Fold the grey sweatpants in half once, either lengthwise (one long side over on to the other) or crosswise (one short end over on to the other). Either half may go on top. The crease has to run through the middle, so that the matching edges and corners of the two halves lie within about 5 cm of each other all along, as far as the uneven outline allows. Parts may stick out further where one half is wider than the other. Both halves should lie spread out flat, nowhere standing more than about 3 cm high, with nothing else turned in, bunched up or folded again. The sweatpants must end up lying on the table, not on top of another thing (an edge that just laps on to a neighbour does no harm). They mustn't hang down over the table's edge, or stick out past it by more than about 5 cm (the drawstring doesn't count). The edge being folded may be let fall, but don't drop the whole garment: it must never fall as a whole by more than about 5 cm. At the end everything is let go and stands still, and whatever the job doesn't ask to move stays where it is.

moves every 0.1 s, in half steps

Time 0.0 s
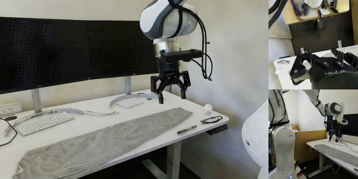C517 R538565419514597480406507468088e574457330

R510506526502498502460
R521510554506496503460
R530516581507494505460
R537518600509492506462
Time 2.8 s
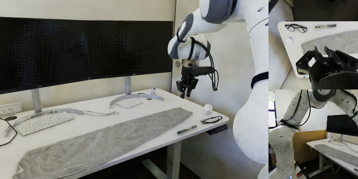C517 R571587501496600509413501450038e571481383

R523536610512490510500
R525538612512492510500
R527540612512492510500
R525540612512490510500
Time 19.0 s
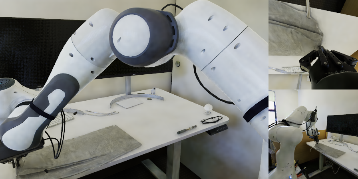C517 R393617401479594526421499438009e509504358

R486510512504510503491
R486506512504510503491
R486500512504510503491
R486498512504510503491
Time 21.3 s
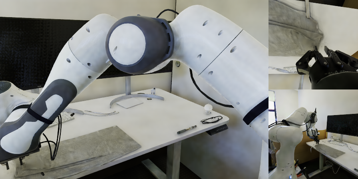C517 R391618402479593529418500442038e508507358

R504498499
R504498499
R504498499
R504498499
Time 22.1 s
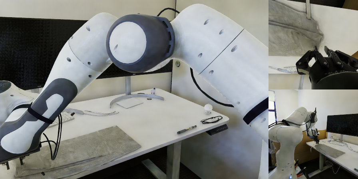C517 R392617402479593529418500442038e508506357

R503452494
R510410488
R520378481
R535360476
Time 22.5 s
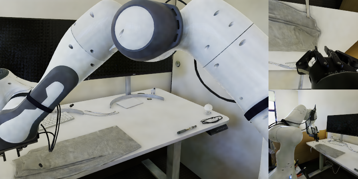C517 R391608401477593530419499442038e510501356

R546352470
R541398473495500495500
R534444480495500495500
R522486488492500497500
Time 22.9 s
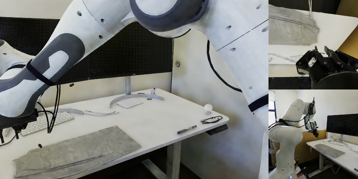C517 R395588398478592532418500442038e518488353

R512510492492500497500
R505516495492500497500
R499510496494500499500
R494504497
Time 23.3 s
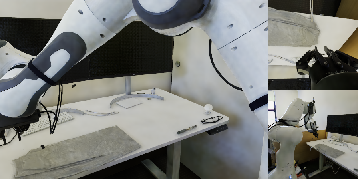C517 R397589397479593530418500442038e519487353

R494502499
R494502501
R493502503
R493502503
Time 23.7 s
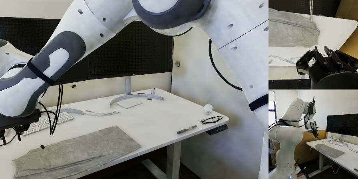C517 R397589397479593529418500442038e519487353

R493502503
R493502503
R493500503
R493500503
R493500503
R496500501
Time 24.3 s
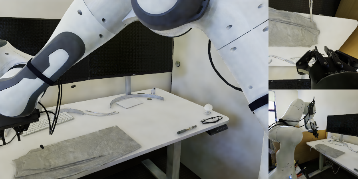C517 R397589397479593529418499442038e518488353

hold
hold
hold
hold
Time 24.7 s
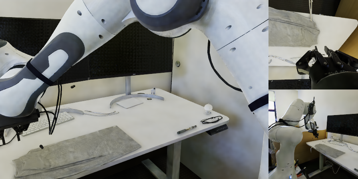C517 R396589397479593529418499442038e518488353

hold
hold
hold
hold
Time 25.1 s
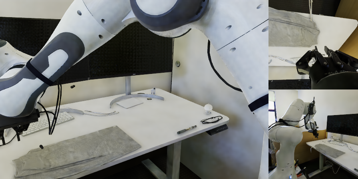C517 R396589397479593529418499442038e518488353

hold
hold
hold
hold
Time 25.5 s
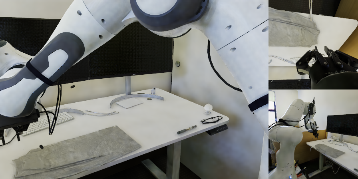C517 R396590397479593529418500442038e518488353

hold
hold
hold
hold
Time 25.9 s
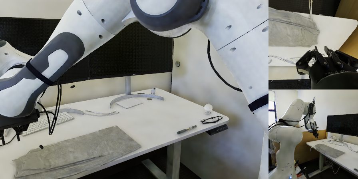C517 R396590397479593529418500442038e518488353

done
